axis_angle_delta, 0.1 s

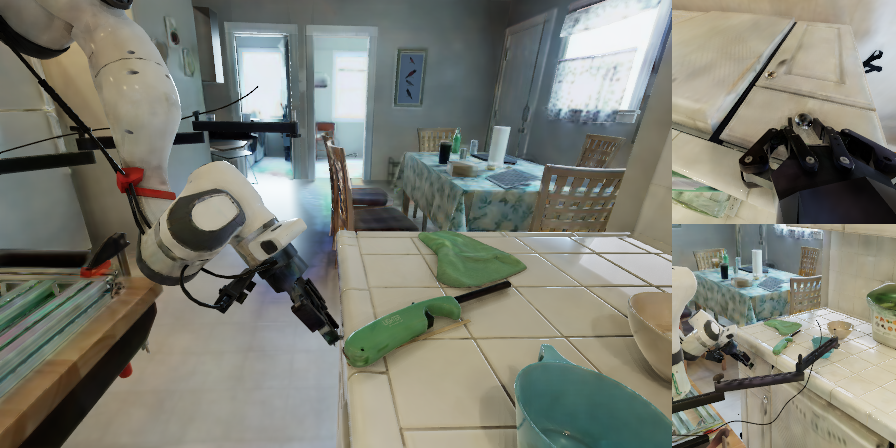R 427 233 -116, 60 -21 -77, -2 96 -28, 42. Camera 424 -229 263, 2 93 -36, 100 -1 1

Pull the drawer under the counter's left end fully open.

position: 0.5 0.1 -0.8; rotation: -0.01 -0.67 0.75 1.3; gripper: 0.1
